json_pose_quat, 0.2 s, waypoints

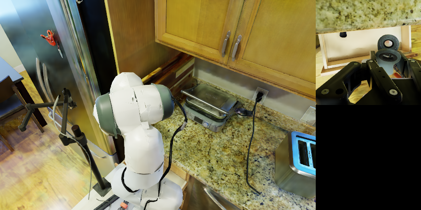R 266 314 93, 19 -29 -94, -11 -96 27, 32. Camera -203 -220 1051, 55 45 -70, 62 -78 -1
{"arm": {"position": [0.266, 0.314, 0.093], "rotation": [0.143, 0.984, -0.042, 0.101], "gripper": 0.032}}

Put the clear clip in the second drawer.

{"arm": {"position": [0.259, 0.337, 0.047], "rotation": [0.135, 0.984, -0.043, 0.107], "gripper": 0.000}}
